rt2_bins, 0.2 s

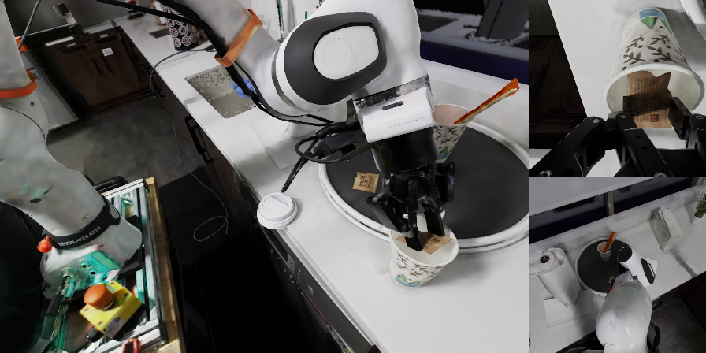R 529 -370 125, 1 -51 -86, 100 7 -2, 40. Camera 282 -495 476, 19 71 -68, 91 -39 -16

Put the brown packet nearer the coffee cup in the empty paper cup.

0 128 128 125 128 128 127 142
